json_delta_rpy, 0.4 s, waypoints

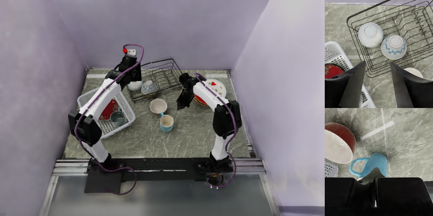R 322 -115 123, 11 17 -98, -51 -83 -20, 0. L 452 151 273, 82 -1 -58, 1 -100 2, 51. Camera -178 3 969, 51 -2 -86, -1 -100 1

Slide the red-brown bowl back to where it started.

{"right": {"position": {"x": 10.9, "y": 48.6, "z": -13.9}, "rotation": {"roll": 0.5, "pitch": -1.9, "yaw": -1.5}}, "left": {"position": {"x": -74.0, "y": 60.2, "z": 28.9}, "rotation": {"roll": 0.4, "pitch": -2.1, "yaw": -0.9}, "grip": 0.54}}
